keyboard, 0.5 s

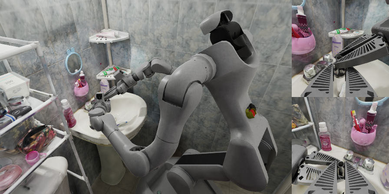R -271 647 943, -83 55 -10, -12 1 99, 21. L -272 675 939, -11 36 93, 99 1 11, 37. Base. Camera 775, 0 56 83, 100 0 0

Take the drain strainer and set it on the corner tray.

R> a1 r1 w2 x6 L> d1 z29
